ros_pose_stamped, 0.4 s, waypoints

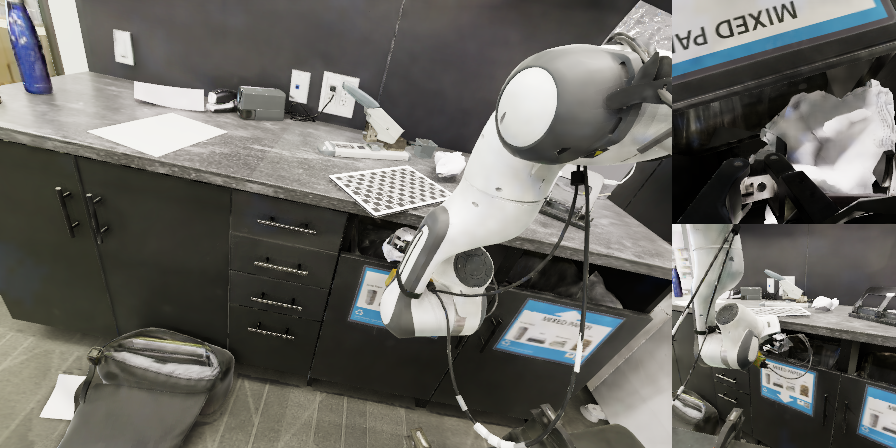R 671 -29 -114, 83 -14 -55, 33 91 27, 60. Camera 35 370 368, 81 -25 -53, -18 -97 19
pose: {position: {x: 0.6709, y: -0.0293, z: -0.1143}, orientation: {x: 0.213, y: 0.853, z: 0.038, w: 0.475}}
gripper: {position: 0.0598}

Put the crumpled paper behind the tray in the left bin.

pose: {position: {x: 0.7211, y: -0.0514, z: -0.1309}, orientation: {x: 0.173, y: 0.829, z: 0.007, w: 0.532}}
gripper: {position: 0.0211}
